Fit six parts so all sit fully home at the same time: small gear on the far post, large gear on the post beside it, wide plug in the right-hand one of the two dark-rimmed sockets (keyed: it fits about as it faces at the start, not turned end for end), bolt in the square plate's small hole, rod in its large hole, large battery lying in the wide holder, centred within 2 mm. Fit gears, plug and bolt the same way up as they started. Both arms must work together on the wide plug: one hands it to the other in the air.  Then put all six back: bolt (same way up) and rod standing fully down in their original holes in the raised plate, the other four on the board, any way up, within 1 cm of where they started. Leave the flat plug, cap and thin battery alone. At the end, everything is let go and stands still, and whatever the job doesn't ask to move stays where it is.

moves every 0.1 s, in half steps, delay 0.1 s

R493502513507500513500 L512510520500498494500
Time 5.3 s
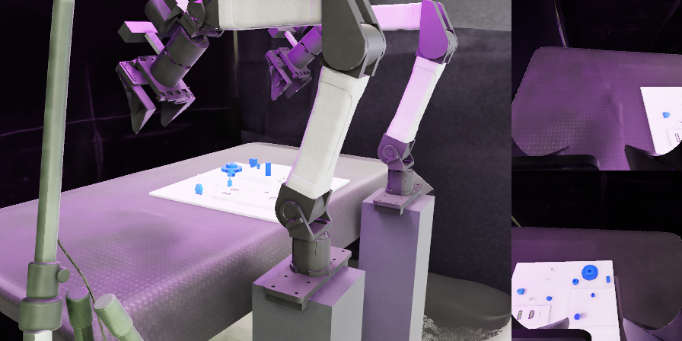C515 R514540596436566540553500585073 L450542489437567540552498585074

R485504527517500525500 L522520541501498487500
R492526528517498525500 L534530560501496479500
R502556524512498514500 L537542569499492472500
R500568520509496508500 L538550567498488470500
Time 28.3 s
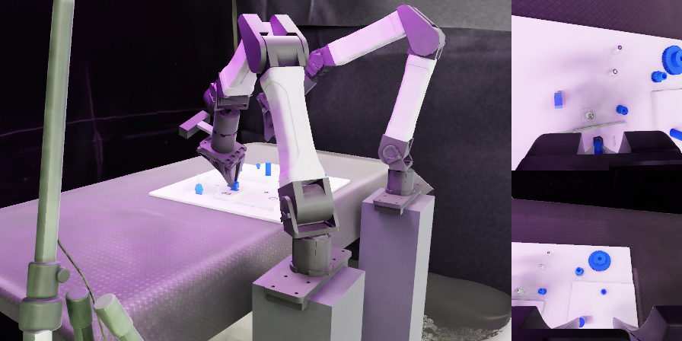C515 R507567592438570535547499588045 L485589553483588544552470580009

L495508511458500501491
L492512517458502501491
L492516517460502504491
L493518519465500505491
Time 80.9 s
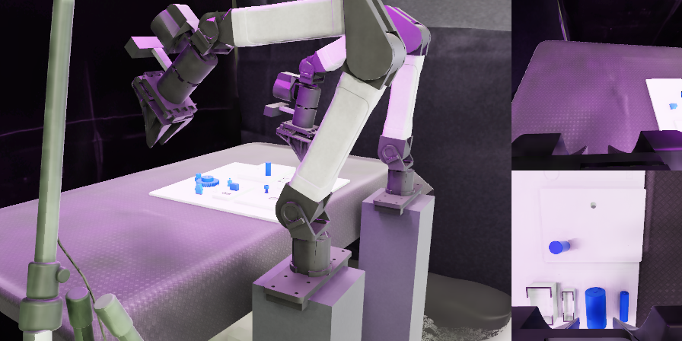C515 R534585582483598511550499586044 L453548482436565540552499585028

R499516499499494496500
R497514500500496497500
R499516499499498496500
R501518499497498494500
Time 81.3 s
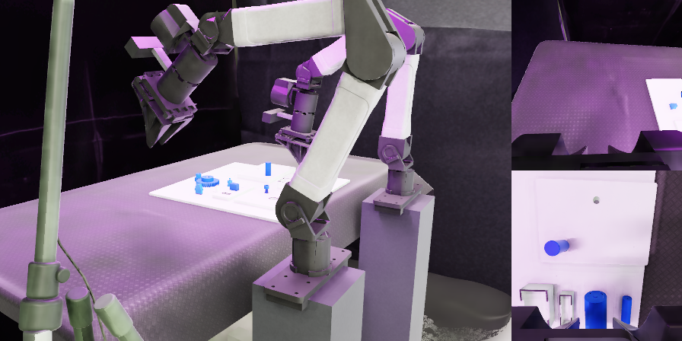C515 R534588582485598509548499588044 L453548482436565540552499585028

R501516499
R499508499
hold
hold
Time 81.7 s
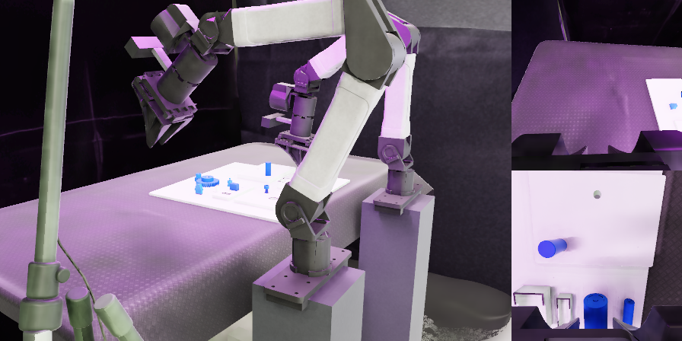C515 R534590582487599508548499588044 L453548482436565540552499585028

hold
R499500499500500500475
R499500499500500500475
R499500499500500500487
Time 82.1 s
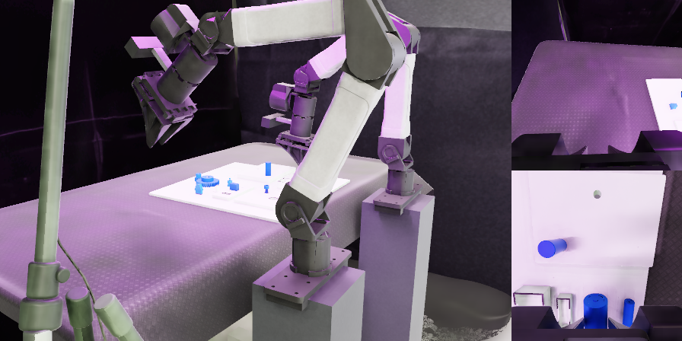C515 R534590582487599508548499588030 L453548482436565540552499585028

R499500499500500500491
R500500500500500500491
R500500500500500500491
R500484500503500503490
R501468499504500507490
R500440494506502511490
R496414493510502515490
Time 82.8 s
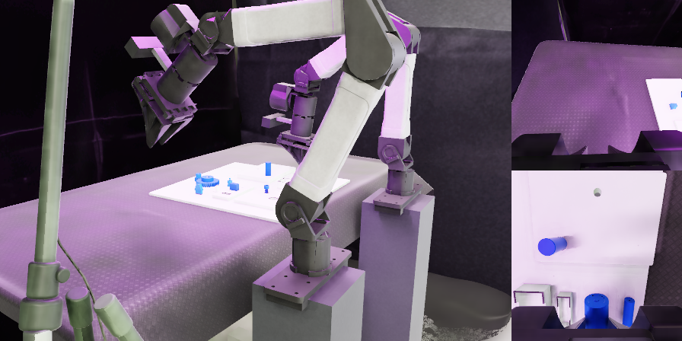C515 R535589581487599507548499588029 L453548482436565540552499585028

R470402474504504513490
R444400454500506508490
R432428440496508501490
R437460439491512495490
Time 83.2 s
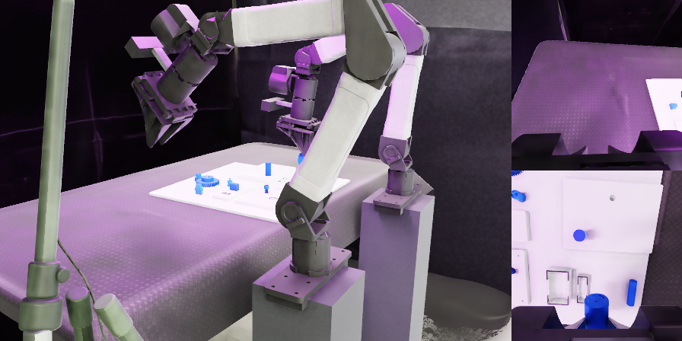C515 R532577574487599506546501589029 L453548482436565540552499585028

R447484443490514487490
R464488465493514493490
R467498477496514496490
R471506484496512496490
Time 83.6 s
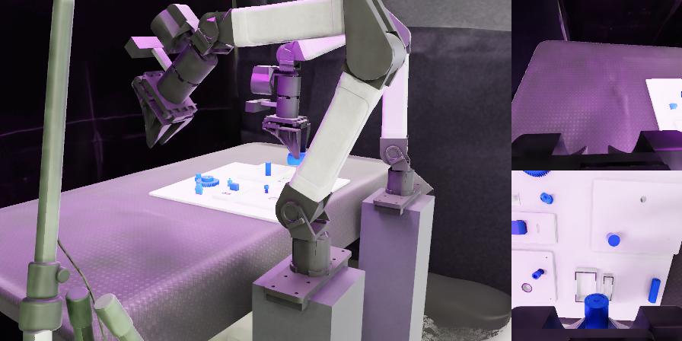C515 R526576566494600502548501588029 L453548482436565540552499585028

R474514481496508493490
R476510482497506494490
R476502488499506499490
R477498492499506501490
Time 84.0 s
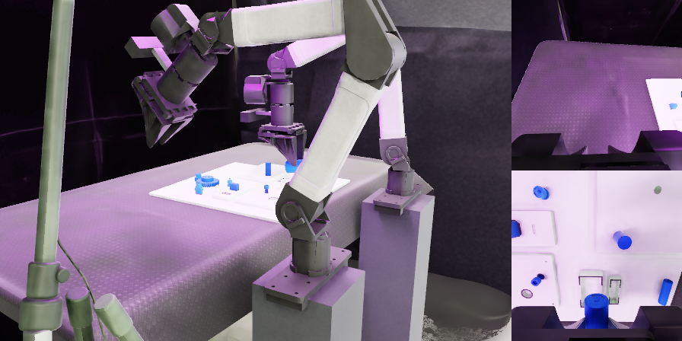C515 R524580563502600499550500586029 L453548482436565540552499585028

R480500498499504501490
R480502498500504500490
R479504499
R479504499500502503490
